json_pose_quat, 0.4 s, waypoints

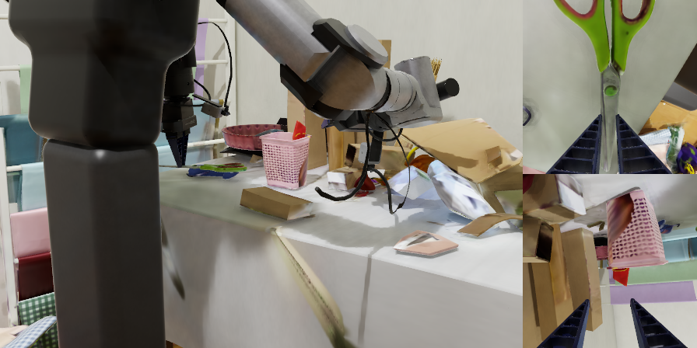R 454 -175 155, 37 84 -40, -90 44 8, 46. L 253 108 69, 5 -11 -99, -91 -41 0, 17. Camera -682 -868 350, 76 61 -22, 62 -78 0
{"right": {"position": [0.454, -0.175, 0.155], "rotation": [0.445, -0.423, 0.722, 0.320], "gripper": 0.046}, "left": {"position": [0.253, 0.108, 0.069], "rotation": [0.032, 0.838, -0.542, 0.050], "gripper": 0.017}}

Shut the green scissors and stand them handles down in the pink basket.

{"left": {"position": [0.264, 0.103, 0.082], "rotation": [0.029, 0.815, -0.575, 0.071], "gripper": 0.000}}
